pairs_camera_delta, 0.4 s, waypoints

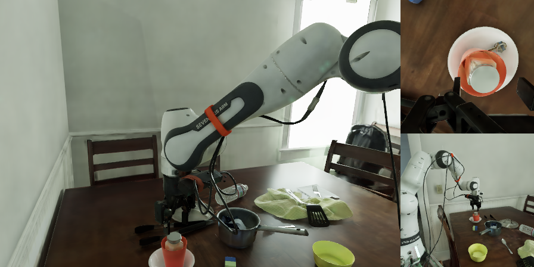R -70 273 772, -3 98 20, -65 13 -75, 72. Camera 578, 3 -98 -22

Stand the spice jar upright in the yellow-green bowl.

position x=-6 y=+26 z=+10 rotation rx=+1.0 ry=-0.6 rz=+0.1 grip=+1
